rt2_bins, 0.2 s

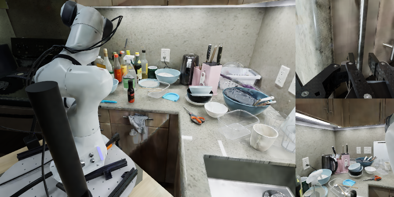R 149 455 -69, 59 54 -60, -49 -35 -80, 29. Camera -192 -524 544, 64 61 -47, 69 -72 0

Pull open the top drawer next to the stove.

0 130 130 126 129 128 125 171
